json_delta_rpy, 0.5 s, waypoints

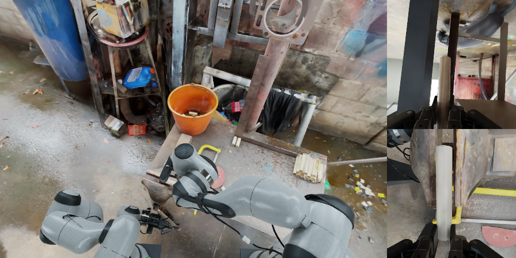R 298 76 217, 1 0 -100, 95 -30 1, 21. L 210 124 -214, -13 -97 -22, 99 -12 -8, 18. Camera -90 42 1262, 57 1 -82, 5 -100 2

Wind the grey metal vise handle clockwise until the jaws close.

{"right": {"position": {"x": 5.2, "y": 12.1, "z": -41.4}, "rotation": {"roll": -0.1, "pitch": 0.1, "yaw": 0.2}, "grip": 0.00}, "left": {"position": {"x": 15.4, "y": 47.2, "z": -9.9}, "rotation": {"roll": 1.2, "pitch": -2.0, "yaw": 2.7}, "grip": 0.00}}
